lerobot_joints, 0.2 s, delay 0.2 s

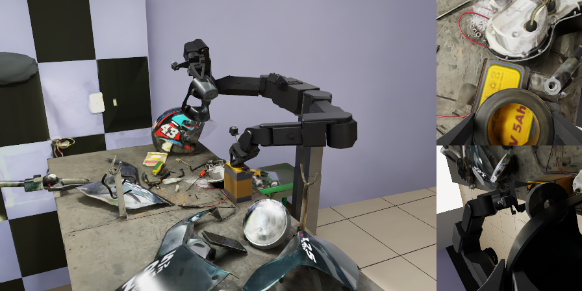R joints -94 20 41 -87 -125 -80 75, 448 -15 442, -3 82 -57, -6 -57 -82, 5. L joints 92 -71 -99 103 84 -38 -48, 387 261 152, 18 -52 -83, -94 -33 0, 54. Camera 988 1686 784, -32 -88 -34, -94 34 0
{"right_j1.pos": -93.5, "right_j2.pos": 19.7, "right_j3.pos": 40.7, "right_j4.pos": -87.0, "right_j5.pos": -125.0, "right_j6.pos": -80.0, "right_j7.pos": 74.7, "right_grip.pos": 5, "left_j1.pos": 92.2, "left_j2.pos": -70.7, "left_j3.pos": -98.9, "left_j4.pos": 103.4, "left_j5.pos": 83.6, "left_j6.pos": -37.8, "left_j7.pos": -47.8, "left_grip.pos": 54}

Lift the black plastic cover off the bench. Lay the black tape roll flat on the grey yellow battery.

{"right_j1.pos": -93.5, "right_j2.pos": 19.7, "right_j3.pos": 40.7, "right_j4.pos": -87.0, "right_j5.pos": -125.0, "right_j6.pos": -80.0, "right_j7.pos": 74.7, "right_grip.pos": 0, "left_j1.pos": 92.1, "left_j2.pos": -70.9, "left_j3.pos": -99.1, "left_j4.pos": 103.1, "left_j5.pos": 83.4, "left_j6.pos": -37.8, "left_j7.pos": -48.0, "left_grip.pos": 78}
